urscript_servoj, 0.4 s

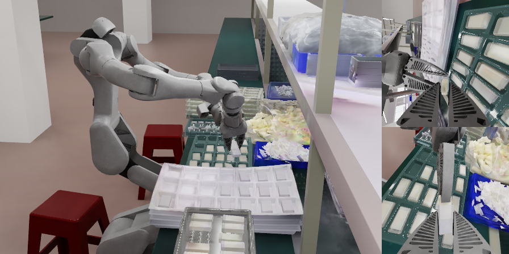R joints 0 -55 -98 -97 30 -10 55, 534 -60 103, 5 56 -83, 95 24 22, 34. L joints 64 52 32 -104 34 -37 -31, 516 -15 116, 33 -81 -48, -18 44 -88, 21. Camera 523 -1769 808, -9 93 -34, 100 10 0
servoj([-0.0015, -0.9672, -1.7032, -1.6865, 0.5234, -0.1774, 0.9571]) # right
rq_move(182) # right
servoj([1.1177, 0.9154, 0.5635, -1.8082, 0.5901, -0.6502, -0.5456]) # left
rq_move(211) # left

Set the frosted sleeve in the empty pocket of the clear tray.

rq_move(204) # right
servoj([1.1367, 0.9600, 0.5348, -1.8334, 0.5559, -0.6565, -0.5459]) # left
rq_move(216) # left
